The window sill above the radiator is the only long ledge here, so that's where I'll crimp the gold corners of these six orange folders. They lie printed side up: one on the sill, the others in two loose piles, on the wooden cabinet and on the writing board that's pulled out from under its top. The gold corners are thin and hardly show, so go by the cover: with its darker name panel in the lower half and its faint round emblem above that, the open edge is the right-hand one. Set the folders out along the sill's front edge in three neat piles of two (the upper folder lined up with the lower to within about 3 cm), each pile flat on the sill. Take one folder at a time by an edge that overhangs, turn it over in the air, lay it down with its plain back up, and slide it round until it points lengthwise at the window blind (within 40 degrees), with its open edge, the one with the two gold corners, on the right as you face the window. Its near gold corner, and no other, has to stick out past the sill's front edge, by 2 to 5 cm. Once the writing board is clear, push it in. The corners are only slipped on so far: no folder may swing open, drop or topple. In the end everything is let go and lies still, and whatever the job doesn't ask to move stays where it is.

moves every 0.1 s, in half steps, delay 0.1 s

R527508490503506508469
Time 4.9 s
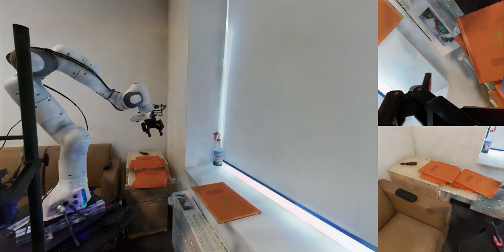C506 R446551504527594520409518538085e345461411

R555516481507512516469
R579520474509516523473
R572514484507510518482
R576516489507510518491
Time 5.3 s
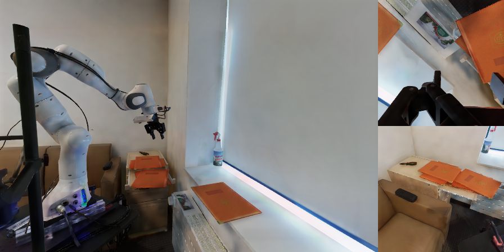C506 R453554499521595522411509545055e349460413

R578518487509512520500
R586520481511514523500
R571514486507510518500
R571516480507510518500
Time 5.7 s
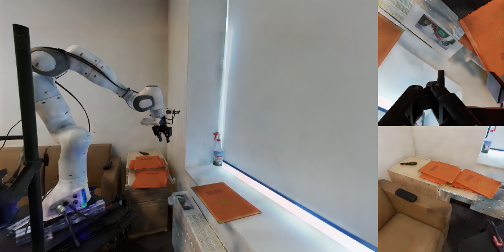C506 R462557496515595526415499552055e356459418

R569520476509510520500
R576524469511512523500
R564518473509508517500
R564520467510510516500
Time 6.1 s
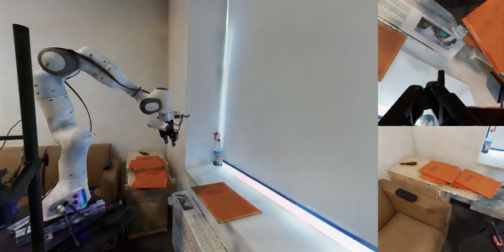C506 R472561491508595531420488558055e364458424

R562522466511512517500
R566526459516516518500
R572528448517516520500
R573530443518518518500
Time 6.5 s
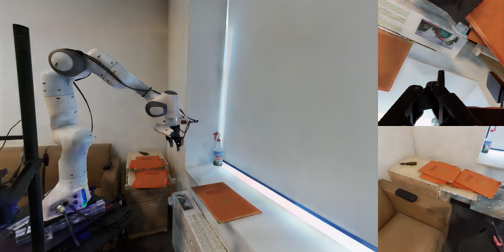C506 R479565485503592538427476564055e371458431

R572530445520516517500
R569536442518516516500
R568540438520516514500
R565542435520516514500
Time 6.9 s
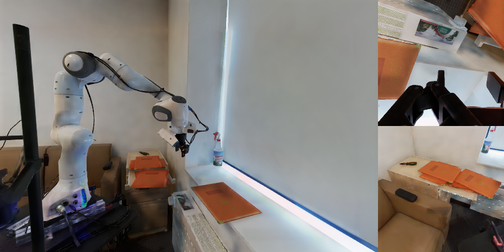C506 R488570476500587549438461568055e380460441

R562546432521516513500
R561550431523516511500
R559552432523516511500
R559554435524514510500
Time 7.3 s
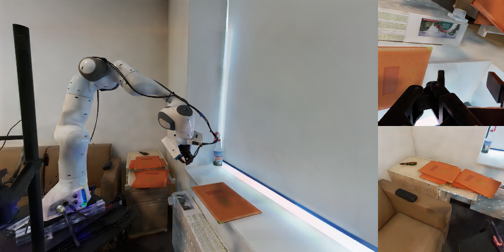C506 R495578464500580560450448569055e393466450

R558556436525514511500
R558558439527514510500
R545542457520508506500
R545542457520508506500
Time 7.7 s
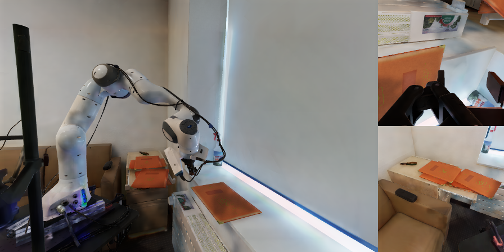C506 R500585455502573569459438567055e405473451

R547542456523510506500
R549546448527512507500
R539538455521510504500
R539542449523510506500
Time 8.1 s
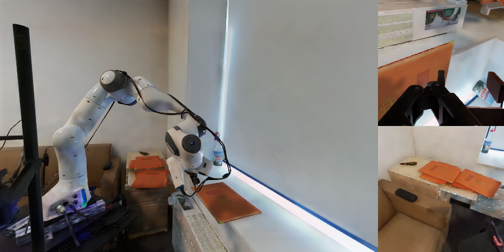C506 R505592448504566575467430563055e415481448

R542544449525510506500
R547548445528512506500
R538538456523510503500
R537544452524510504500
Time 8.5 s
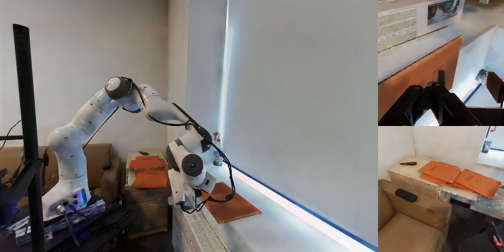C506 R509599440508557582474422557055e423490442

R541544450527512504500
R545548443531514506500
R537536455524510504500
R535540450525512506500
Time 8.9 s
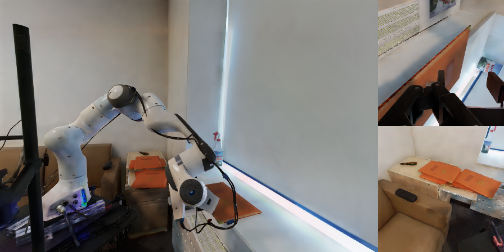C506 R513606432513548587480416550055e430500434

R539540449527514507500
R542542446531514508500
R542550438534516508500
R544554431537518508500
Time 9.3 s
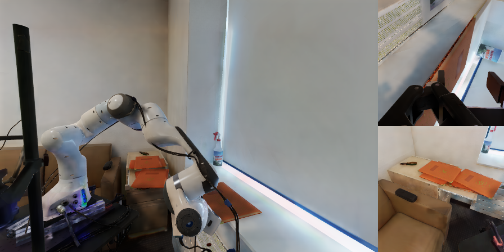C506 R516613424519539590487410541055e433511424

R539550435535518507500
R545548435538518507500
R549546436540520508500
R545534452534516506500
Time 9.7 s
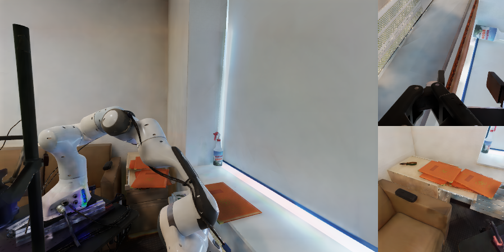C506 R521622414529525593495404527055e434525412

R548524460533514504500
R552516467534514503500
R558504479533512501500
R557498483531510500500
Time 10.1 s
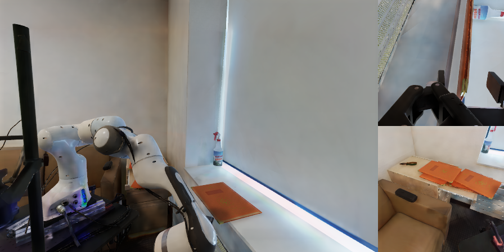C506 R527627408538512592500401513055e432539404

R548494506523506500500
R538494524516502499500
R531492534510500499500
R526492525
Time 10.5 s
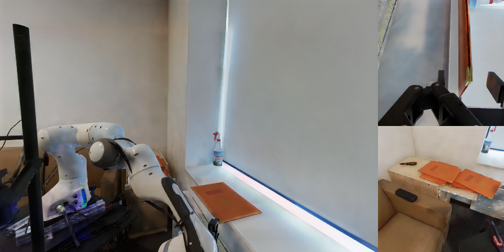C506 R533628410541503591500400503055e431548401

R524496521
R521498518
R521500518
R521502518
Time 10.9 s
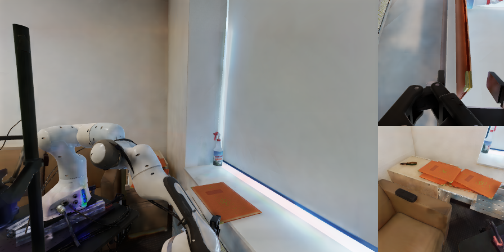C506 R535627413540501592500400502055e431549402

R518502518
R518502518
R518500518
R517500511
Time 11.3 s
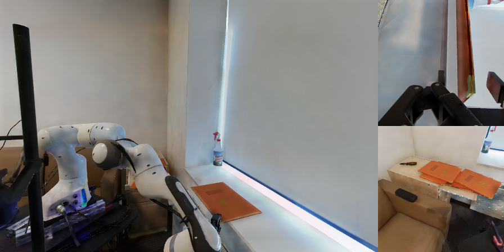C506 R536627416540501592500400502055e432549403

R514500506
R513500501
R511498500
R510498499
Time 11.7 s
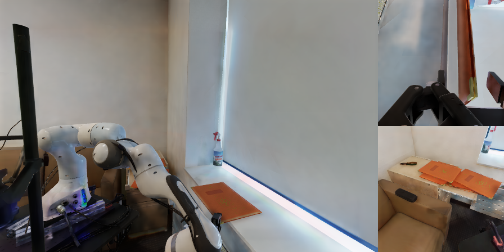C506 R537627418540501592500400502055e432549404

R508500500
R506500500
hold
hold
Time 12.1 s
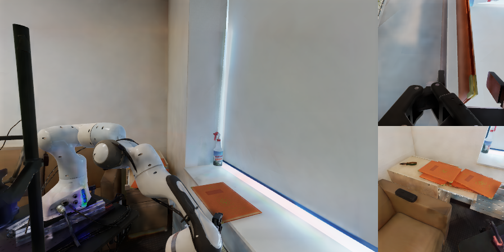C506 R538627417541501591500400501055e432549404

hold
hold
hold
hold
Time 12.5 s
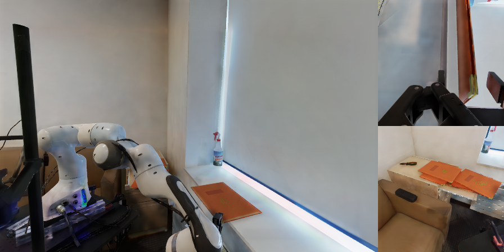C506 R538627418541501591500400501055e432549404

hold
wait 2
R499498499500500500460
R499498499500500500460
R499498499500500500460
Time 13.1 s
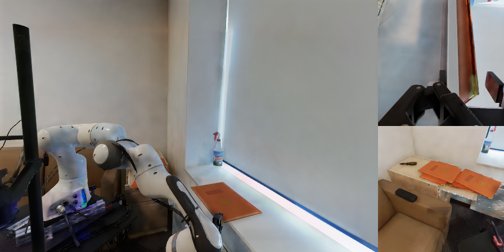C506 R538627418541501591500400501047e432549404

R499500499500500500460
R499498499500500500467
R499500499500500500476
R497502500499500501483
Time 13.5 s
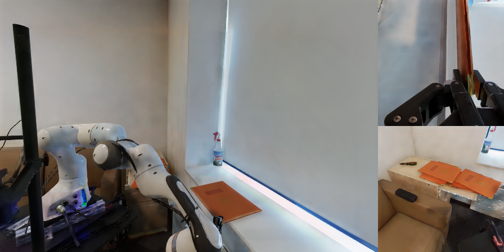C506 R538627417541501591500400501017e432549404

R497502500499500501483
R497502500499500501483
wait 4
R497468500
R497432500
R506392480492506506490
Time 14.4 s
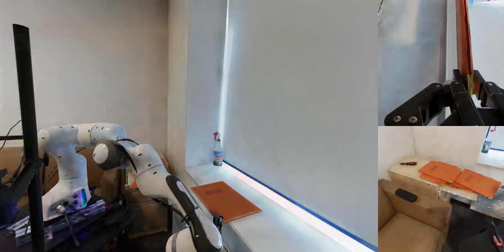C506 R538627417541501591501400501017e432547404

R514356463484512513490
R514332452477518517490
R504362470483514514490
R496360476484518516490
